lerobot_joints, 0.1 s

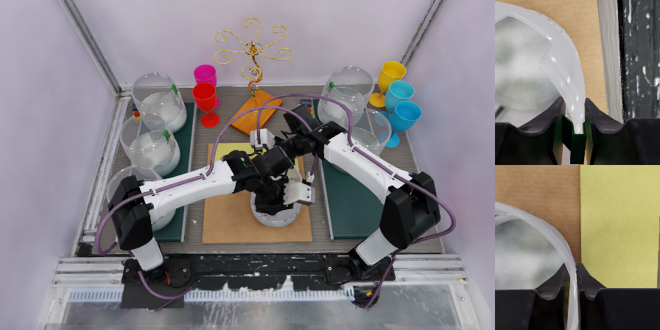R joints 32 90 73 -42 -33 -50, 279 -43 161, 8 70 -71, 99 0 10, 8. L joints -63 98 83 -51 18 30, 142 -51 147, -11 -50 -86, -99 14 5, 17. Camera -169 8 955, 49 2 -87, -1 -100 -2
{"right_j1.pos": 32.4, "right_j2.pos": 90.2, "right_j3.pos": 73.2, "right_j4.pos": -41.7, "right_j5.pos": -33.0, "right_j6.pos": -50.2, "right_grip.pos": 9, "left_j1.pos": -62.8, "left_j2.pos": 97.7, "left_j3.pos": 83.3, "left_j4.pos": -50.8, "left_j5.pos": 18.4, "left_j6.pos": 30.3, "left_grip.pos": 19}

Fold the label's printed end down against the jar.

{"right_j1.pos": 32.6, "right_j2.pos": 90.2, "right_j3.pos": 73.2, "right_j4.pos": -42.5, "right_j5.pos": -33.5, "right_j6.pos": -50.3, "right_grip.pos": 0, "left_j1.pos": -62.9, "left_j2.pos": 97.7, "left_j3.pos": 84.0, "left_j4.pos": -51.1, "left_j5.pos": 18.3, "left_j6.pos": 30.3, "left_grip.pos": 60}
